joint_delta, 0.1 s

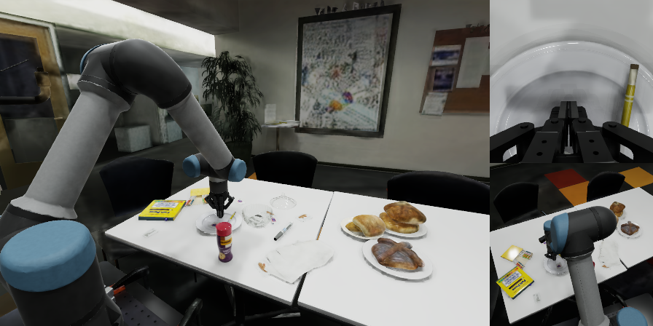R joints -178 -53 104 -142 -90 -21, 594 156 26, 0 0 -100, 39 -92 0, 1. Camera -94 -457 527, 78 55 -29, 56 -83 -3

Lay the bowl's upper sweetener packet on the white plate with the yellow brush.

R499488498514500499535
